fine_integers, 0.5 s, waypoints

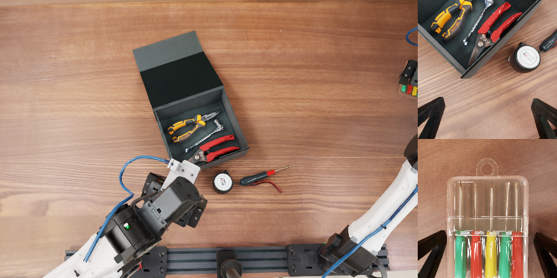R 476 -564 17, 38 -14 -91, -38 -92 -1, 92. L 158 108 118, 48 -26 -84, -46 -89 0, 92. Camera 30 57 935, 29 -2 -96, -2 -100 1
47614,-56393,1699,29524,-5902,6263,9173,15832,10780,11777,28024,-6868,8276,9193

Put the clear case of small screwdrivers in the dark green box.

47608,-56389,1689,29525,-5903,6261,3564,15829,10784,11716,28051,-6880,8244,9193
